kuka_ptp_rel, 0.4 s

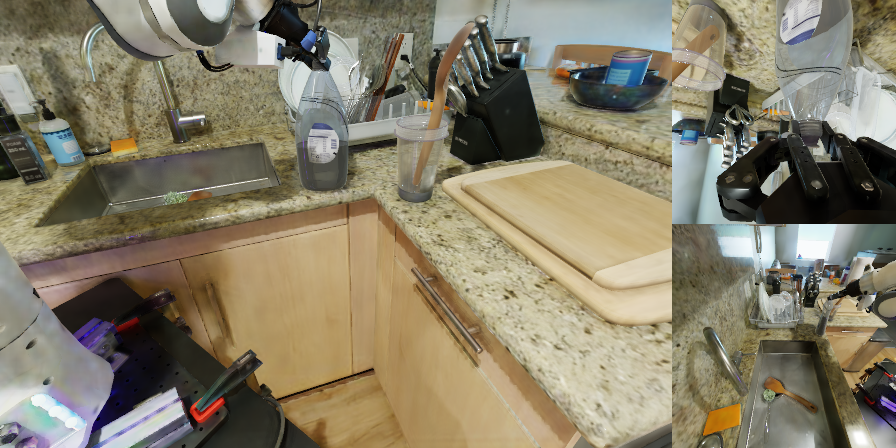R joints -15 -11 16 -153 -5 195 6, 590 26 263, 79 1 -61, -2 100 -1, 30. Camera 46 -430 348, 66 52 -54, 60 -80 -4

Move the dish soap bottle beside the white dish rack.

PTP_REL {A1 1.11, A2 0.02, A3 -1.29, A4 0.17, A5 -0.84, A6 -0.39, A7 0.56}
GRIP(0.0)
